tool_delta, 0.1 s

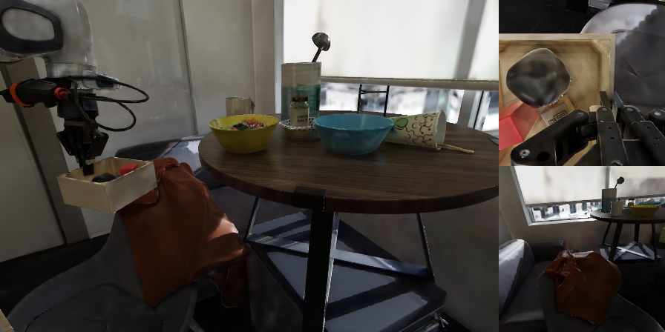R -370 208 553, -5 99 -14, -93 1 37, 6. Camera 209, -2 36 93, 100 5 0

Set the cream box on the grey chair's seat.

R471541501499499504494
